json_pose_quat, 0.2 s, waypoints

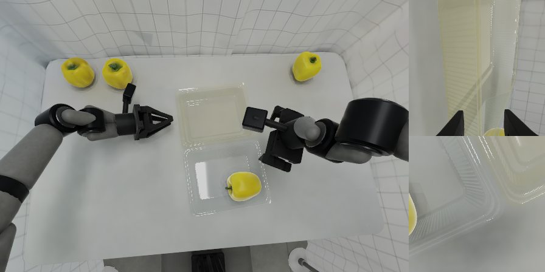R 329 -130 136, 5 20 -98, 93 -37 -2, 88. L 418 119 64, 15 -93 -34, 8 -33 94, 25. Camera 239 62 621, 23 -8 -97, -6 -100 6
{"right": {"position": [0.329, -0.130, 0.136], "rotation": [0.066, -0.823, -0.559, -0.077], "gripper": 0.088}, "left": {"position": [0.418, 0.119, 0.064], "rotation": [0.575, 0.814, 0.078, 0.040], "gripper": 0.025}}

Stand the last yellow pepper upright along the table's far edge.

{"right": {"position": [0.312, -0.105, 0.139], "rotation": [0.061, -0.794, -0.605, -0.017], "gripper": 0.090}, "left": {"rotation": [0.574, 0.814, 0.078, 0.040]}}
